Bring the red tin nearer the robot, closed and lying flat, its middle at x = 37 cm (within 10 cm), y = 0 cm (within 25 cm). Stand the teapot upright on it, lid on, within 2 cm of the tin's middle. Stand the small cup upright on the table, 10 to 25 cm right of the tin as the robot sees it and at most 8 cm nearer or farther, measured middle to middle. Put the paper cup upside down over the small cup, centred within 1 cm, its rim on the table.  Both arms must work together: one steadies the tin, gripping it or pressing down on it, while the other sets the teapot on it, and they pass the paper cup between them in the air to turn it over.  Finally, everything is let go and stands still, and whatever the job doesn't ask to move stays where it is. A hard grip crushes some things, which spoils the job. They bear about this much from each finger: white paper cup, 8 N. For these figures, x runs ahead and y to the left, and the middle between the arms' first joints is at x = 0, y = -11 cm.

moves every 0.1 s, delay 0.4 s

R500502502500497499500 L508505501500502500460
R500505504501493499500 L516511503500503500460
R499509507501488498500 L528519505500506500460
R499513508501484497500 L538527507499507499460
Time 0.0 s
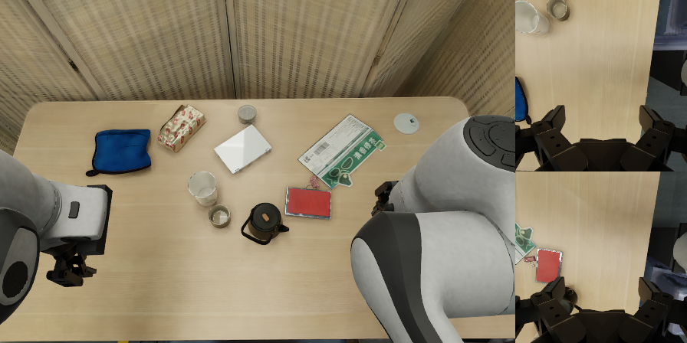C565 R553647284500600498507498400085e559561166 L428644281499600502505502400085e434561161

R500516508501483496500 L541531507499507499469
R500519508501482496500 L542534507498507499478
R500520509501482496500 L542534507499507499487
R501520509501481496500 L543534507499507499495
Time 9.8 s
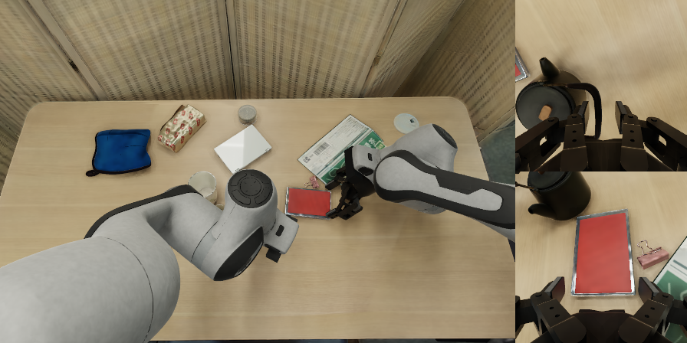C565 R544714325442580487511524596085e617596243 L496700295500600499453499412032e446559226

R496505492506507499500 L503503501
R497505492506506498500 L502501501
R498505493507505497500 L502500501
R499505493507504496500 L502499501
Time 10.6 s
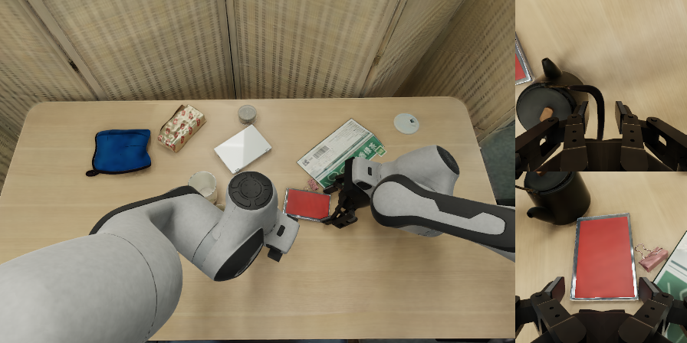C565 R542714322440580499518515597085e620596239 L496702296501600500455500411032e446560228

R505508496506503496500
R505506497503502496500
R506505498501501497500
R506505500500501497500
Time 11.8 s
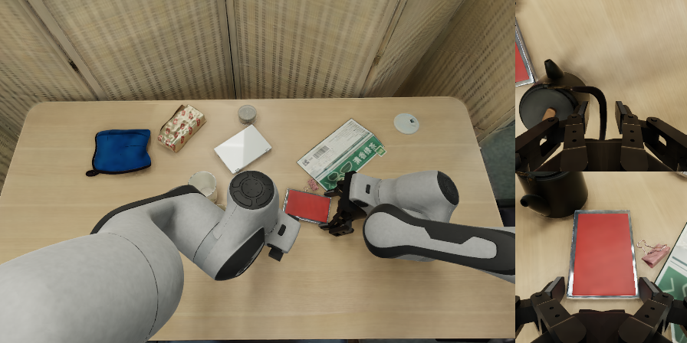C565 R542717321444582514524500597085e619593238 L497701296501600500455500411032e446560228

hold
hold
hold
hold
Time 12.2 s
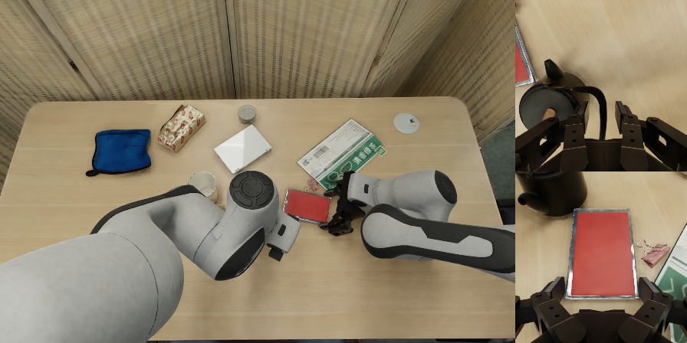C565 R542717321445582513524500597085e617592239 L497701296501600500455500411032e446560228

hold
R500499501500500501485 L500499500500500500468
R500499501500500501485 L500499500500500500468
R500499501500500501488 L500499500500500500472
R500500501500500501490 L500499500500500500481
R500500501500500501490 L500500500500500500490
R500500501500500501490 L500500500500500500493
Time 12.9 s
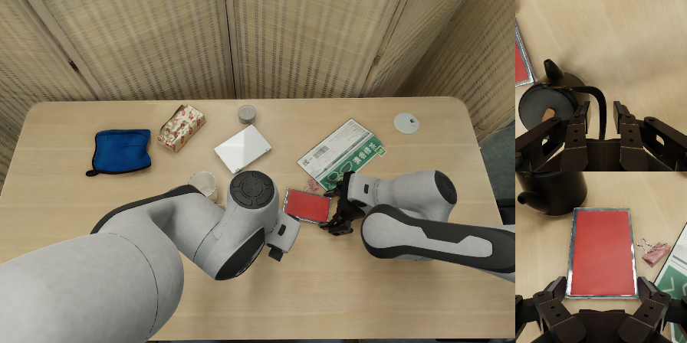C565 R542717321445582513524500597081e617592239 L497701296501600500455500411023e446560228

L500500500500500500493
L500500500500500500493
hold
hold
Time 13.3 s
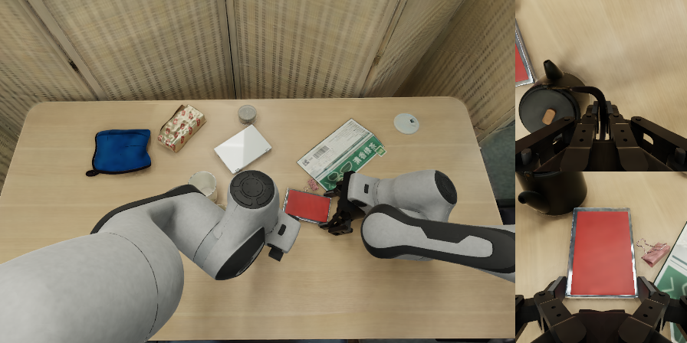C565 R542717321445582514524500597080e617592238 L497701296500600500455500411008e446560228

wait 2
L500491500
L499483500
R498489499 L494468499500501500493
R497479498 L489453498501502499493
R485473491500498500490 L478450495501505499493
R474472482 L468453492502507498493
R468477475499498499490 L462463490502507498493
R463483467498498497490 L457473487502507498493
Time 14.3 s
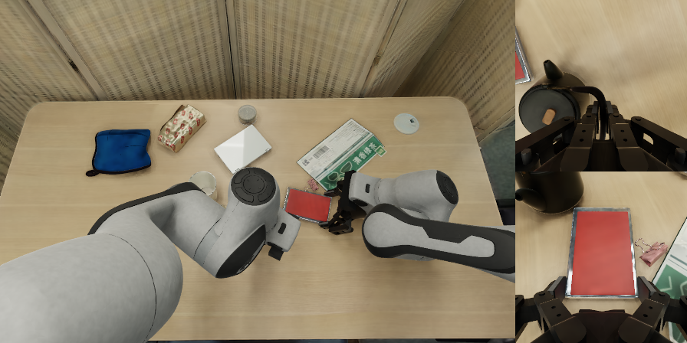C565 R542716321444582514525500597080e618592238 L496699296499600498455498411008e446559226

R463488465498498496490 L455478485502508499493
R462491464499499495490 L455480485502508498493
R461493463499498495490 L455480486502508498493
R459494463499498495490e469470509 L454480487502508498493
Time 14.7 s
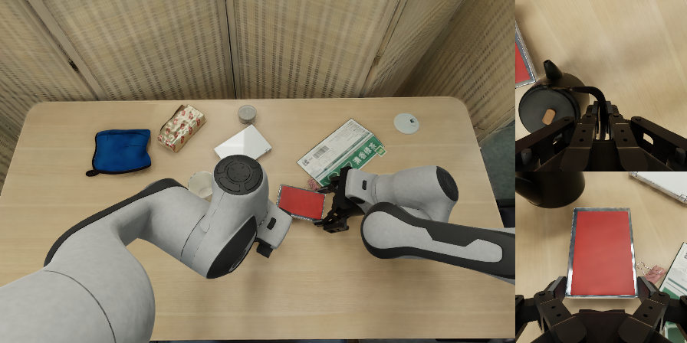C565 R535709320441580513522500598080e618591235 L490688295499600498451498413008e442555215

R460495464499499495490 L454480487502508498493
R460495466500499494490 L455481488502508498493
R460496467500499494490 L455482489502508497493
R461496468500498494490 L456483490502509497493
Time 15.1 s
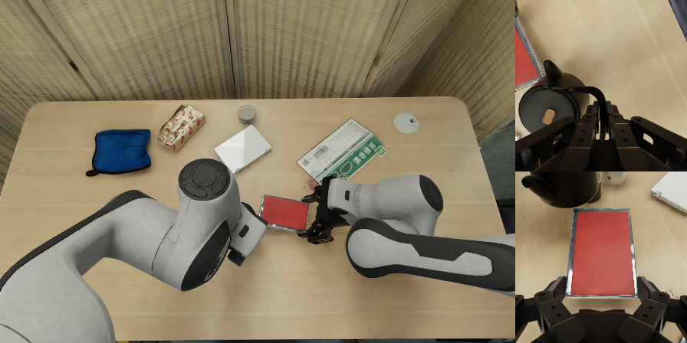C565 R524705311440579511519501598080e615587236 L478684291498600498445497416008e439553205

R460498471500498494490 L457485491502508497493
R459499473501498494490 L459486493503508498493
R459500475501499494490 L461488494503508498493
R457501479501499494490 L462489495503508498493
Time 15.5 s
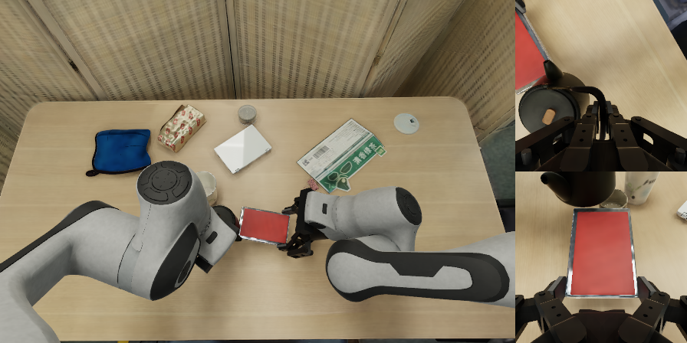C565 R511703303439579509516502599080e609583239 L466681288498600497440497420008e436553196

R457503483501499494490 L461490497502508499493
R458504486501499494490 L462491498502508499493
R458506492502499494490 L462492499503508499493
R458507499502499495490 L463493500503508499493
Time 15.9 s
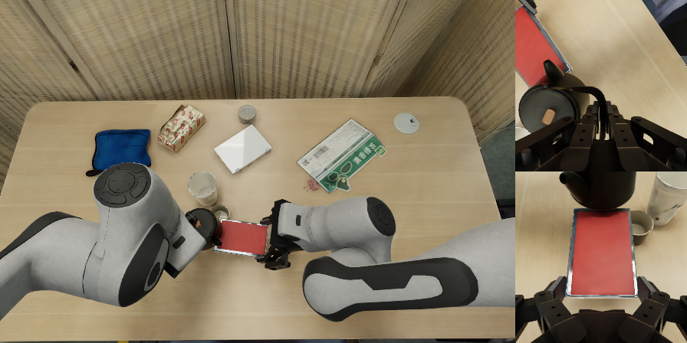C565 R497701296439579506513502599080e601580245 L455678287499600497435498424008e433553190

R457507503503499495490 L463494500503508499493
R456507508503499496490 L463495501502508499493
R455507511503499496490 L463495501502508499493
R455506514503499496490 L464495502502508500493
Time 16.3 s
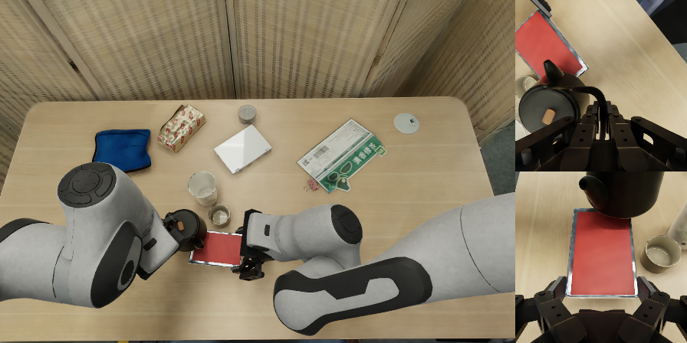C565 R483702290440580503510503599080e588577253 L445677286500600497430498428008e431553187

R454506516503499497490 L464496503502508500493
R453506518503499498490 L465496504502508499493
R452506518502498499490 L465497505502508499493
R450507517 L465501506502508499493
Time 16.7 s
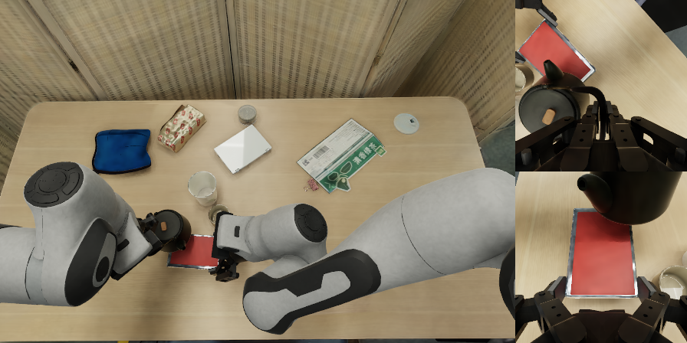C565 R469704290441581501506503600080e574578260 L435677287500600497426498432008e430553186

R449509516501498500490 L466505508503508500493
R454505513499498501490 L467508509503508500493
R462507512501499499490 L476507510503506500493
R466518513502499499490 L478517510503506499493
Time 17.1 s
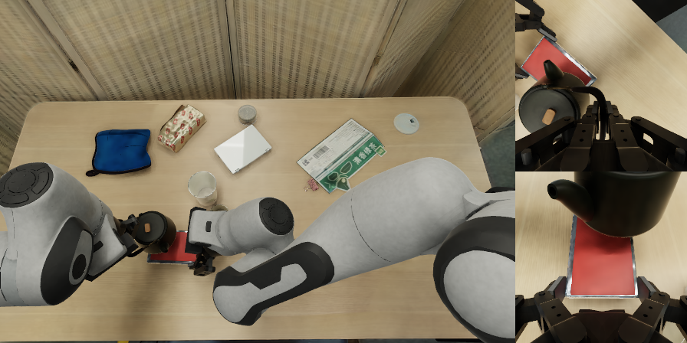C565 R456706294443582501504501600080e562580264 L425677287500600497423498437008e429553187

R469529513e511567539 L479525511503506500493
R474531511e511565536 L482523510503505500493
R478533510e510563532 L486528508503504500493
R482530511e511557527 L490528507503503500493
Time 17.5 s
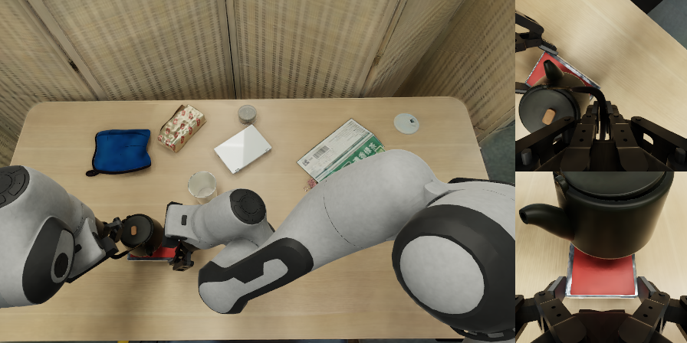C565 R444707296442581498501502600080e556586269 L417680286500600497420498441008e428553189

R486524510 L493527507503503500493
R487512506500501503490 L494521505503502500493
R488502502e513526508 L496518505503502499493
R492500500e514522506 L497515505504502499493
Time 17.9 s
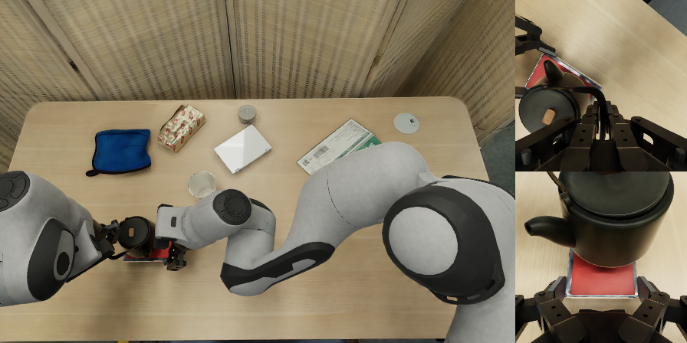C565 R440713297445583499499500600080e559597276 L413687287500600497418498443008e428553196

R493500498 L497513505504502499493
R494500497 L498512504504502498493
R494500497e516523505 L499508503504501498493
R495500497e518525504 L499507503504501498493
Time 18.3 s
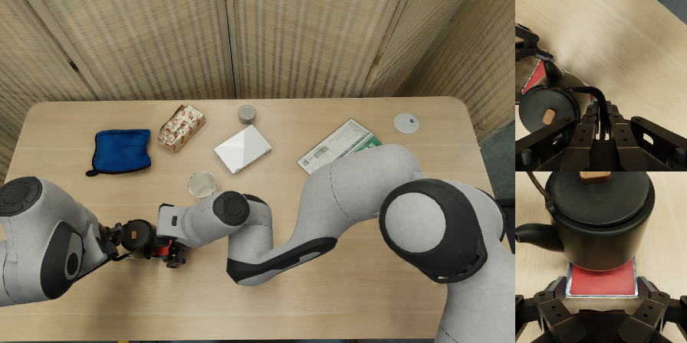C565 R438718299443582500501500600080e561607280 L412693288499600496418497443008e427553204

R496500496 L500507504504501498493
R496500496 L500508504504501498493
R496500496e515523502 L500507503504501498493
R496500496e511518502 L500506503504501499493
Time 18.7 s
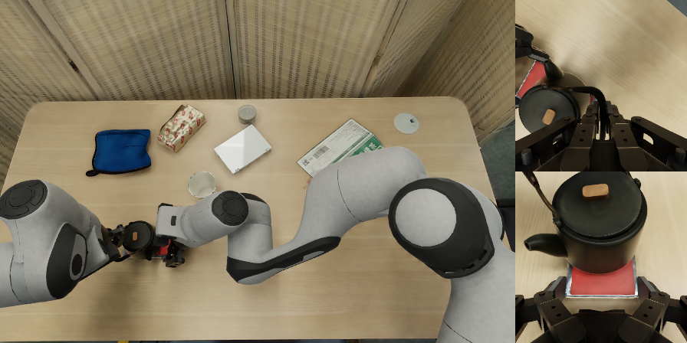C565 R438718300444583501501500600080e566612281 L412697288499600496417497444008e427553208

R496500496 L501506502503501499493
R497500496 L501505502503502499493
R497500496 L501505502503502499493
R497500496 L501505502503502499493
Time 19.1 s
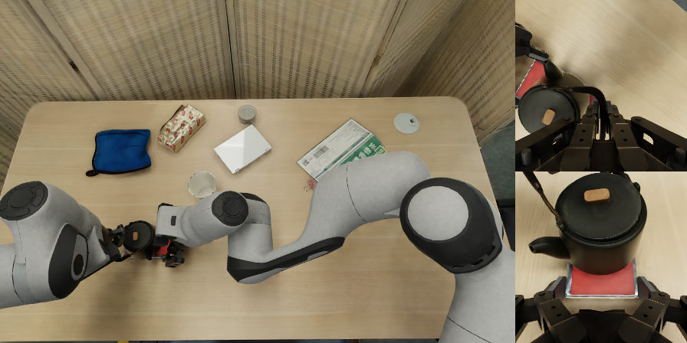C565 R438718300443582501501500600080e570617282 L412698288499600497418497443008e427554209

R498500496 L501504501503501499493
R498500496 L501504501
R498500496 L501504501
R498500496 L501503501
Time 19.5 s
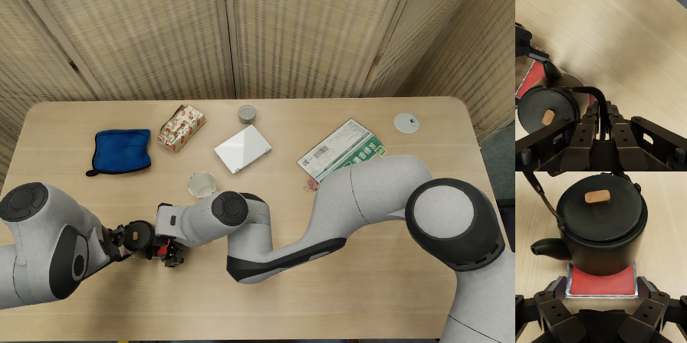C565 R437718300443582501501500600080e571619282 L411698288499600497417498444008e427554210

R498500496 L501503501
R498500496 L501503501502500499524
R498500496 L501503501502500499524
R498500496 L501503501501500499523
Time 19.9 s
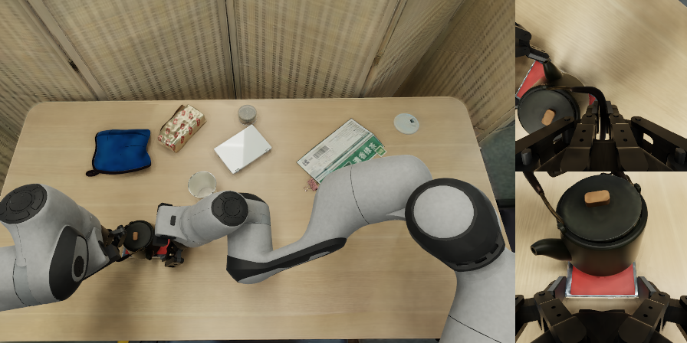C565 R437718300443582501501500600080e571619282 L411698288499600498417498444008e427554210

R498500496 L501503499501501499514
R499500496 L501502499500501499506
R499500497
R499500497
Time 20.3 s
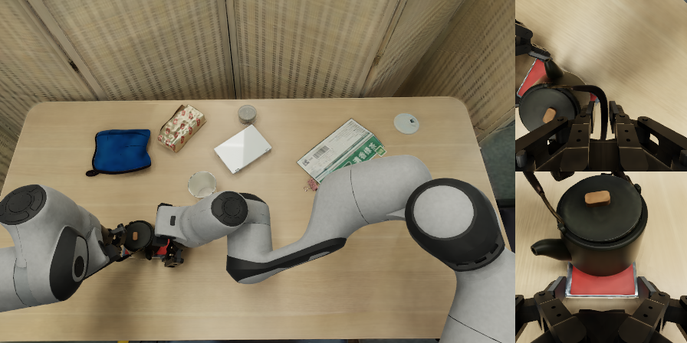C565 R437718300443582500501500600080e571620283 L411699289500600499417499444022e427554210

R499500497
R499500497
R499500497
R499500497
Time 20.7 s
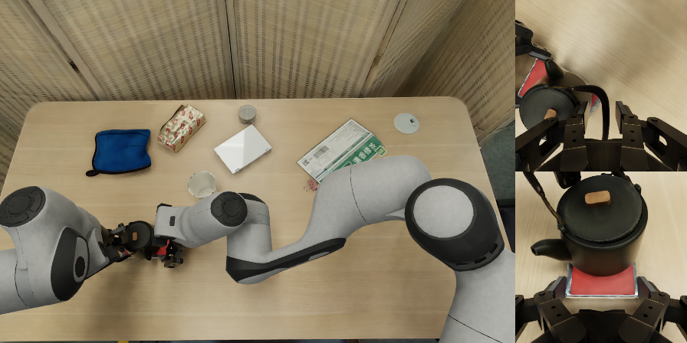C565 R437718299443582500501500600080e571620283 L411699289500600500417500445032e427554210

R499500497
R500500497500499499514 L501491499
R500500497500499499505 L501483499
R500500497500499499505e507510500 L503468500498497499500
Re510514500 L505454500496494498500
R511495501 L509453503494489496500
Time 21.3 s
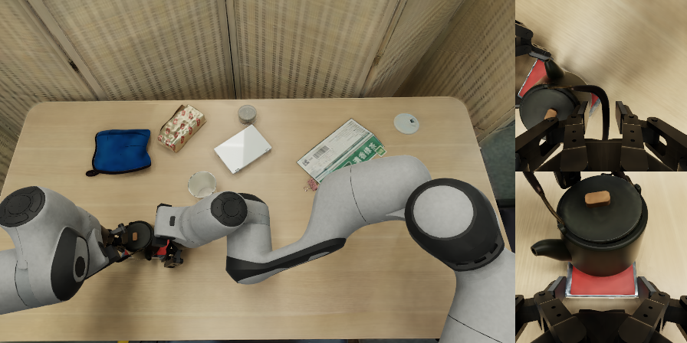C565 R437718299443582500501500600080e571620283 L411699289500600500417500445032e427554210

R521491502 L512458505491484494500
R528482504500505500500 L515468505489480492540
R532473506500508497500e534482487 L516476505488479492540
R528461508500514492500e525467485 L516480506488479491540
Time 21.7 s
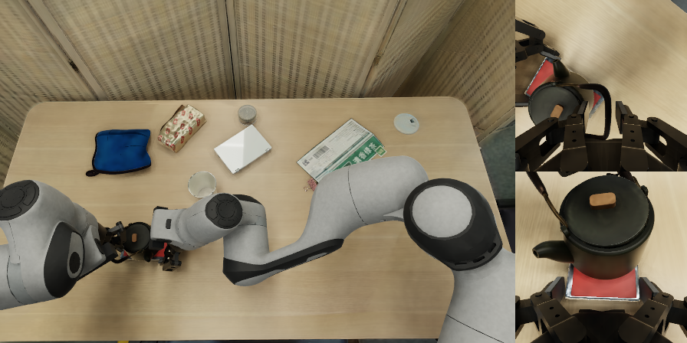C565 R436718298444583500500500600085e572621283 L412694289502600497418500443032e427553206

R523453509499519488500 L516483507487479491533
R517463507500516489500 L510487506490484494525
R517463507499518486500 L509488507490484493517
R519463507497520484500 L510487506489482492508
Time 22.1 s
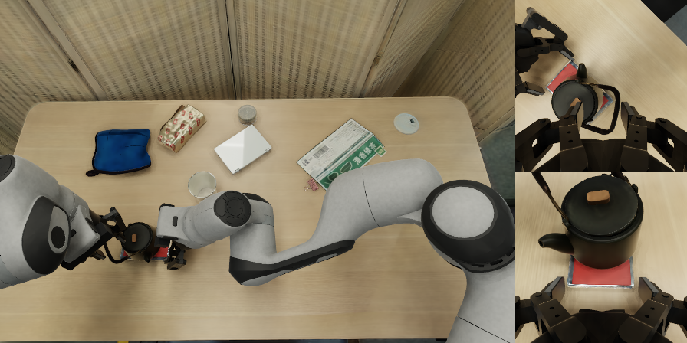C565 R440714299444583500503501600085e577621281 L417685290513599490428502430049e427553202

R519472507498517486500 L507488505491485494500
R521471512498518486500 L507487506491484493500
R525474516497521484500e490455485 L508485506491483491500
R528478522495524483500e488461486 L511483507490481488500
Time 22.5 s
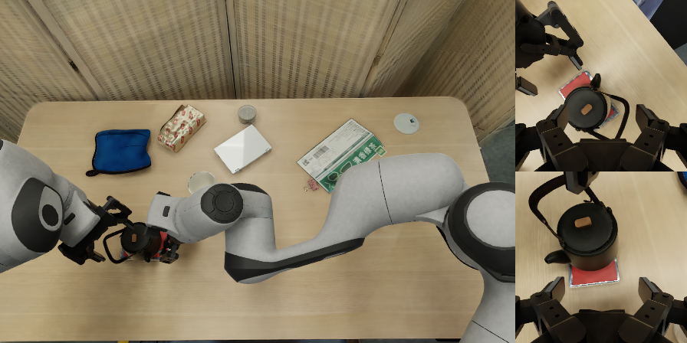C565 R442702301451587507517502599085e580614279 L421682291524596485440503420078e427553204

R529479530495526483500 L511482507490480487500
R530486538494526484500 L510482507490480488500
R530493542494527484500 L510483507491480488500
R528498544493526485500 L507485505492484490500
